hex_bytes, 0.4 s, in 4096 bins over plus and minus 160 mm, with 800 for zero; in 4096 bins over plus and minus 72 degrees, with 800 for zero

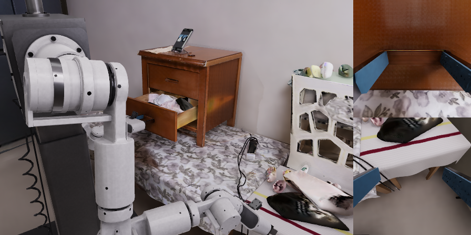R 285 685 681, 62 69 38, 54 -2 -84, 94. L -162 592 1330, 62 14 77, 78 0 -63, 79. Base. Head 23 46. Camera 778, 0 40 92, 100 0 0

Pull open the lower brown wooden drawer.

8008008008008008000007EB7FD74F80080080000C800800800800800
